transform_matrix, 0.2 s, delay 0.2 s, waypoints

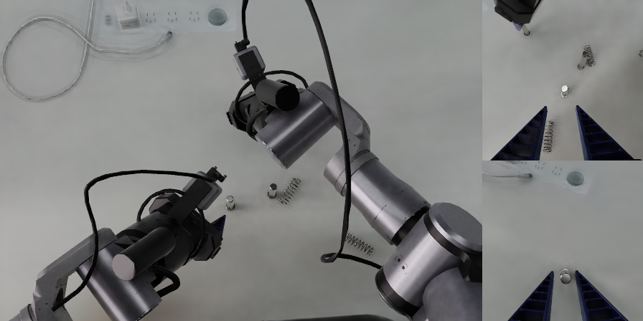R 573 -28 40, 54 24 -81, 39 -92 -1, 32. L 363 53 87, 47 -47 -74, -71 -70 -1, 42. Camera 131 22 1125, 29 -2 -96, -7 -100 0
right matrix: 0.745 0.394 0.539 0.573 0.313 -0.919 0.240 -0.028 0.590 -0.010 -0.808 0.040; gripper: 0.032
left matrix: 0.520 -0.712 0.473 0.363 -0.533 -0.702 -0.472 0.053 0.668 -0.007 -0.744 0.087; gripper: 0.042

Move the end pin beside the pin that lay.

right matrix: 0.748 0.393 0.535 0.562 0.315 -0.920 0.234 -0.035 0.584 -0.007 -0.812 0.064
left matrix: 0.530 -0.702 0.476 0.366 -0.521 -0.712 -0.470 0.044 0.669 0.001 -0.743 0.083
